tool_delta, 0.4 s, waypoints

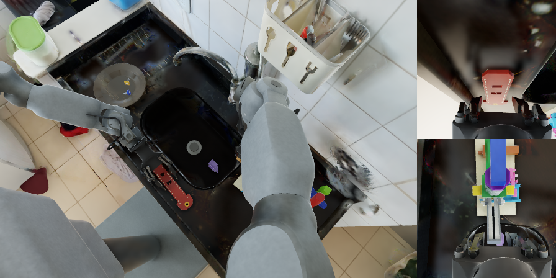R 120 750 224, 4 100 -4, -66 0 -75, 41. L -138 905 158, 57 50 -65, 76 -1 65, 56. Camera 1080, 0 94 34, 100 0 0

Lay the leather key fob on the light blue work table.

R500500500500500500501 L500499508500500498501
